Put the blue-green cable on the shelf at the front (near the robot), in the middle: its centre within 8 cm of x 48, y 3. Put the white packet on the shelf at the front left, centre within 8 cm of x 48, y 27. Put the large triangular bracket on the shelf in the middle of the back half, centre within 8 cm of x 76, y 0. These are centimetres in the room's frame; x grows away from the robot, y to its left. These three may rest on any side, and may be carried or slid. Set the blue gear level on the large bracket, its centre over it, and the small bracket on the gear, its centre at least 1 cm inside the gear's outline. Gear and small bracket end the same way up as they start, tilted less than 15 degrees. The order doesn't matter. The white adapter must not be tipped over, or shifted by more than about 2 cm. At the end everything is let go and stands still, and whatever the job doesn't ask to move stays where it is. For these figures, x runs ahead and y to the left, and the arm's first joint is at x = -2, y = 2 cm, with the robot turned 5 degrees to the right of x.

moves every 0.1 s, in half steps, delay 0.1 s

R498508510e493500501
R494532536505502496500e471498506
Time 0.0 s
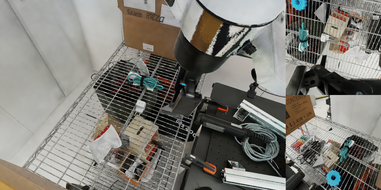C553 R518575314492597523480521404088e638483287

R491570579506506492500e439498518
R489612625510508487500e402498536
R493656658509510482500e372504562
R502694672504508480500e352514592
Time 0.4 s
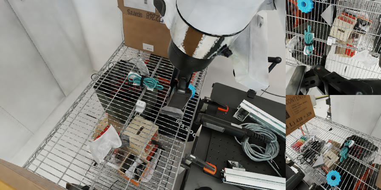C553 R519587329498596528478527406088e630483291

R516720667496508483500e350528626
R531734650487506485500e362544652
R544736626479506491500e387560675
R549728595473504499500e419574692
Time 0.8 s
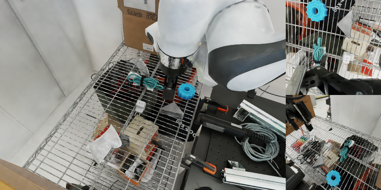C553 R527623355510597523479525406088e611489312

R545712562467506507500e453586701
R533684527463506516500e482590689
R517644501464508520500e506586661
R501602489472506519500e517572625
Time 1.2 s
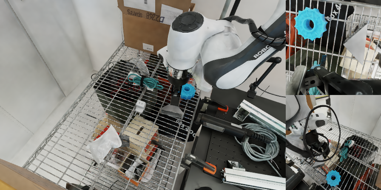C553 R535649360507599508476509403088e606497332

R488560489482506516500e517552585
R480526496491504511500e512532548
R477504501497504508500
R478494505
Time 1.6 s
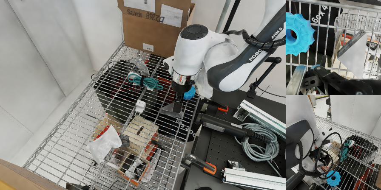C553 R536658358502600499474499403088e607504344

R484492506
R488492508
R489494509
R492496509
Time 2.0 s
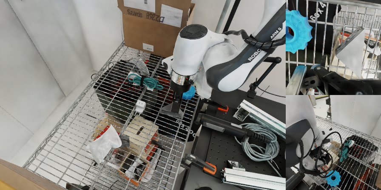C553 R534657358500600499474499403088e608505345

R495498507
hold
hold
hold
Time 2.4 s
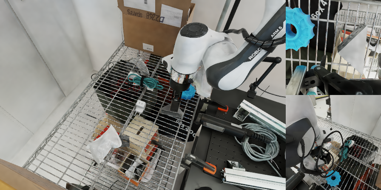C553 R534657359500600500473499404088e608505345

hold
hold
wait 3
R502516499500500500487
R502534499500500500487
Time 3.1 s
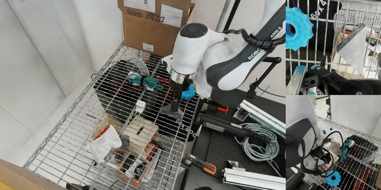C553 R534657359499600499473499404081e607506346

R502552499500500500489
R501566502
R498566501
R496560501
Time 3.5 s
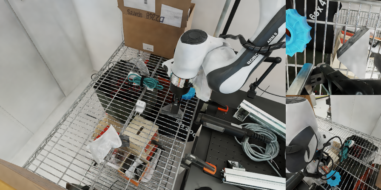C553 R535664359499600499473498404075e606509349

R494546502
R494532505
R495518507
R497510508
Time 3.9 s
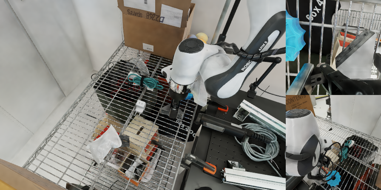C553 R534670358499600498473497404075e603514351

R498504507
R500502506
R500502506
R502502506
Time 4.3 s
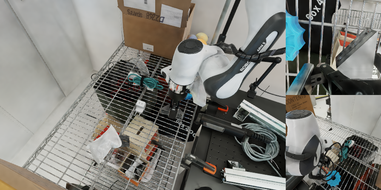C553 R534670358499600498473498404075e602514351

R501502504503498497460
R501500504503500497460
R500498503502500499460
R503496503502500499460
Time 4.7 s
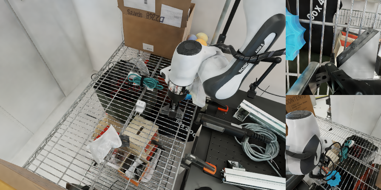C553 R533671359499600499474499404055e601515351

R504496502500500500460
R504496502500500500460
R504496502500500500460
R504496502
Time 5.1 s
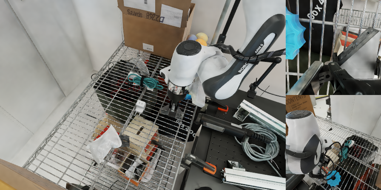C553 R533671359499600499474499404055e601515351

R504496502
R504496502
R503496500
R503454497
R503412497
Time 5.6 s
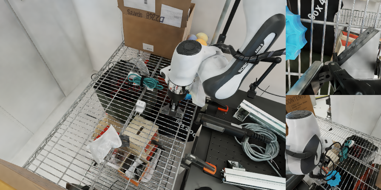C553 R533670359499600499473499404055e602513350

R505418496
R515438495
R522468492500496494490
R520488486498496494490
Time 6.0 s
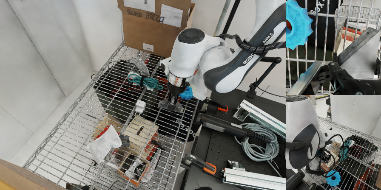C553 R532660361498600501472500404055e605508347

R517496486496496495490
R508498491
R503498497
hold
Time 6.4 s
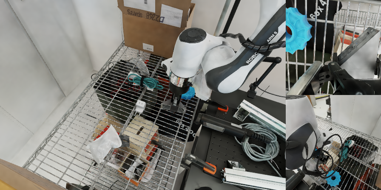C553 R534660359500600499474499404055e606507346

hold
hold
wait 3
R484484503500502500490
R470470505500504500490
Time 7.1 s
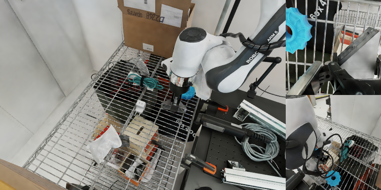C553 R534660359500600499473499404055e606507346

R440468509500508500490
R418474515503510500490
R404486516503510500490
R395498516500512500490
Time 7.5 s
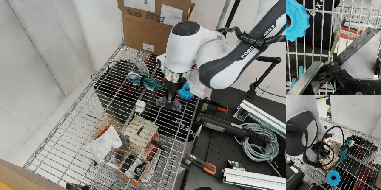C553 R526654360500600500471500404055e605506345

R388508511497516500490
R384516509497518500490
R384522509497518500490
R383526511497518500490
